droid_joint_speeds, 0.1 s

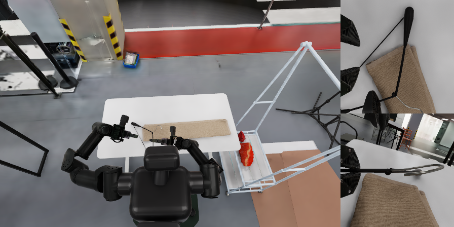R joints -19 -18 37 -81 -77 42 9, 410 110 58, 27 89 -38, 25 -44 -86, 5. L joints -34 61 -34 -107 103 69 28, 423 234 130, 28 -32 -90, -36 -91 21, 38. Camera -141 -40 1411, 51 -1 -86, -2 -100 0

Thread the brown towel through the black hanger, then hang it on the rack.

[-0.01, 0.00, 0.00, -0.02, 0.00, 0.01, -0.02, 1.00, 0.00, 0.00, 0.00, 0.00, 0.00, 0.00, 0.00, 0.62]
